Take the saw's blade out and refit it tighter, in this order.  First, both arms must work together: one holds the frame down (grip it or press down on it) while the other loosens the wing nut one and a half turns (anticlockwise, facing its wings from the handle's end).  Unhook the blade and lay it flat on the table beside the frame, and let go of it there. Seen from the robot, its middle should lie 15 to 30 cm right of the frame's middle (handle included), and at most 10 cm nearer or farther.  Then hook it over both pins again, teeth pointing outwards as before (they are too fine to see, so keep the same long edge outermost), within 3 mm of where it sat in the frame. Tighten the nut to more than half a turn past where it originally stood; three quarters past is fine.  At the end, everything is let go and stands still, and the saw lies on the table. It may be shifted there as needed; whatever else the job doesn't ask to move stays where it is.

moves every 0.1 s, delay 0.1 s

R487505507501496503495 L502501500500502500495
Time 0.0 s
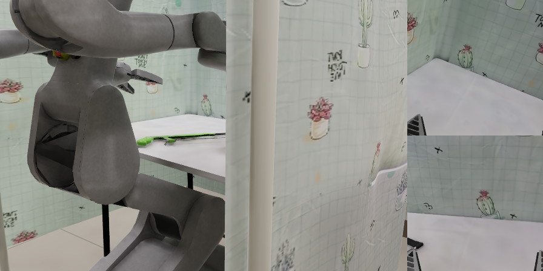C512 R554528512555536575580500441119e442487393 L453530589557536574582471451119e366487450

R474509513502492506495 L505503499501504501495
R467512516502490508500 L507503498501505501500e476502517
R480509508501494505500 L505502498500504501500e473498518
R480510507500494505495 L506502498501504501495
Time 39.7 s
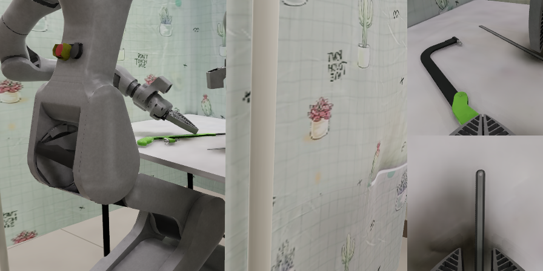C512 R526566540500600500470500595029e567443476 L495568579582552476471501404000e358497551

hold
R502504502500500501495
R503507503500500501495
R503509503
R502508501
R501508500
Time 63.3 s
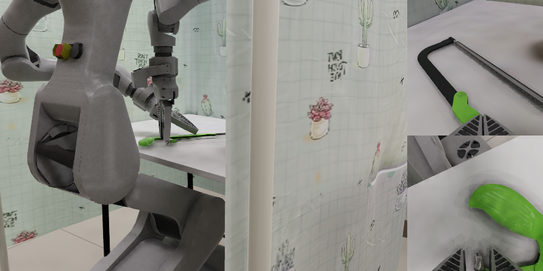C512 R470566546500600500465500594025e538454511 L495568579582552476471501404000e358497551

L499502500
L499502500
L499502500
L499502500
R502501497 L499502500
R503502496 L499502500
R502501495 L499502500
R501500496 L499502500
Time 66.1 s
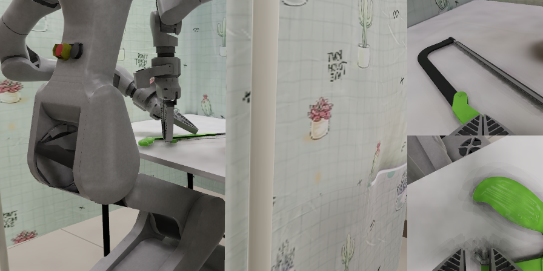C512 R472566545501600499467501594025e539454510 L495568579582552476471501404000e358497551

R492496508 L499502500
R492496508 L499502500
R492497507 L499502500
R493497505 L499502500
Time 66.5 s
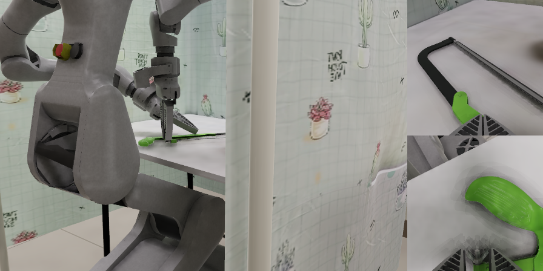C512 R472566548501600499467501594025e538454511 L495568579582552476471501404000e358497551

R493497503 L499502500
R494497502 L499502500
R494497502 L499502500
R494497502 L499502500
R494497502 L499502500
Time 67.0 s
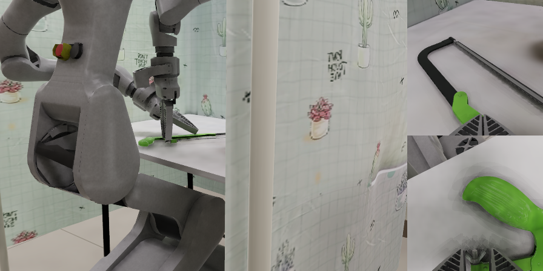C512 R471566548501600499467501594025e537454511 L495568579582552476471501404000e358497551

R496498501 L499502500
R498498501 L499502500
R499499501 L499502500
L499502500
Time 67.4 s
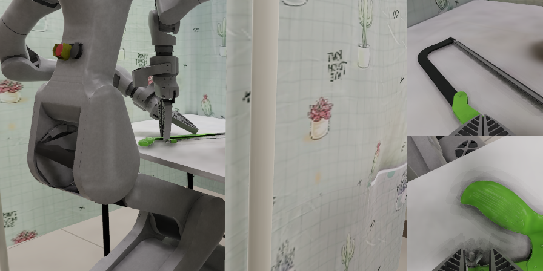C512 R470566549500600500466500594025e537453511 L495568579582552476471501404000e358497551

L499502500
L499502500
L499502500
R499502501 L499502500
R498504501 L499502500
R498507500 L499502500
R499509499 L499502500
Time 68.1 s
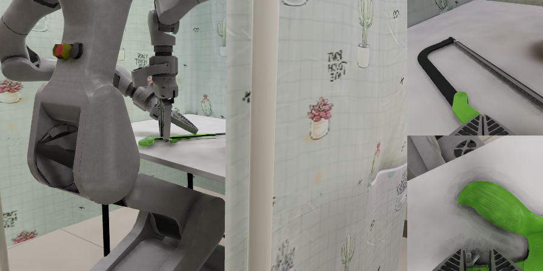C512 R470566549500600500465500594025e537453511 L495568579582552476471501404000e358497551

R500510498 L499502500
R500510497 L499502500
R500510497 L499502500
R501510497 L499502500
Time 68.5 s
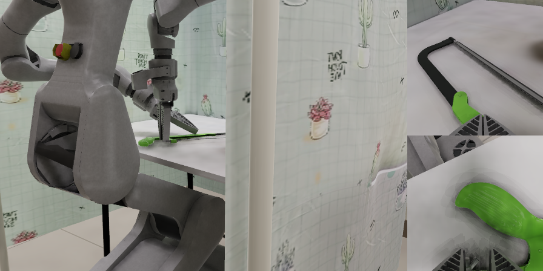C512 R469568550500600500465500594025e536455511 L495568579582552476471501404000e358497551

R502507495 L499502500
R503506492 L499502500
R504503491 L498502500
R505498493 L499502500
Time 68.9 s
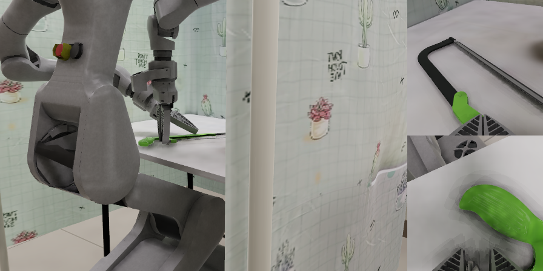C512 R469569548499600500464500593025e537455511 L495568579582552476471501404000e358497551

R505496495 L499502500
R505495497 L499502500
R506495499 L499502500
R506496499 L499502500
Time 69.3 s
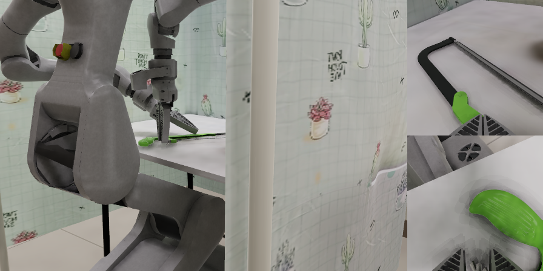C512 R469568546498600500463500593025e538455511 L495568579582552476471501404000e358497551

R506497498 L499502500
R507498497 L499502500
R507499496 L499502500
R507500497 L499502500
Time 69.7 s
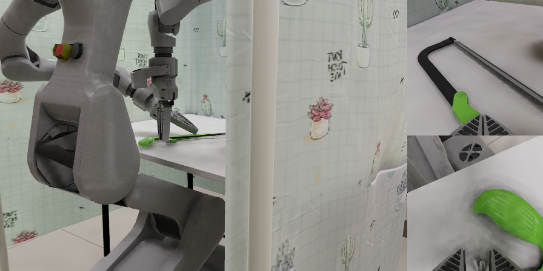C512 R469566545499600500463500593025e539454510 L495568579582552476471501404000e358497551

R506500497 L499502500
R506501497 L499502500
R507501497 L499502500
R507501497 L499502500
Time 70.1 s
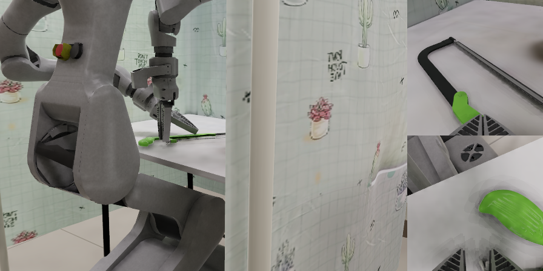C512 R470566543498600500463500593025e539454510 L495568579582552476471501404000e358497551

R507501496 L499502500
R508502496 L499502500
R508502496 L499502500
R508503496500503498500 L499502500
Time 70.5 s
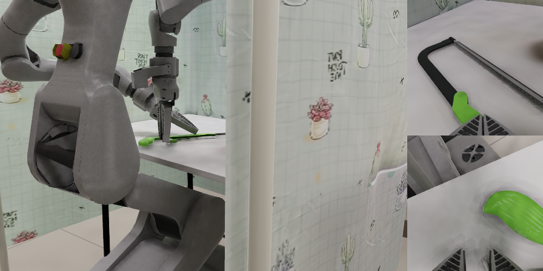C512 R470566542498600500463499593025e540454509 L495568579582552476471501404000e358497551

R508503496500503498500 L499502500
R507503496 L499502500
R506500496 L499502500
R507496497 L499502500
